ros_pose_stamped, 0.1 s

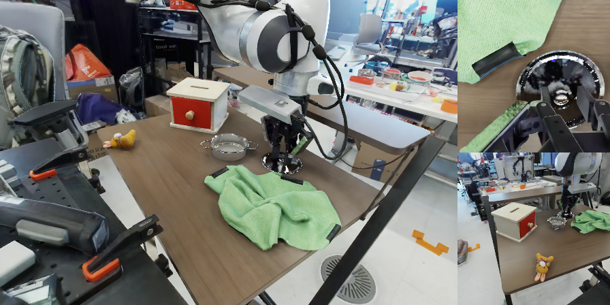R 723 -76 17, 0 -1 -100, 6 100 -1, 36. Camera 263 -374 355, 58 62 -53, 74 -67 4
pose: {position: {x: 0.7226, y: -0.0759, z: 0.0168}, orientation: {x: 0.029, y: 1.000, z: -0.003, w: 0.001}}
gripper: {position: 0.0355}

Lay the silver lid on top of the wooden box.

pose: {position: {x: 0.7233, y: -0.0745, z: 0.0158}, orientation: {x: 0.035, y: 0.999, z: 0.000, w: 0.000}}
gripper: {position: 0.0354}
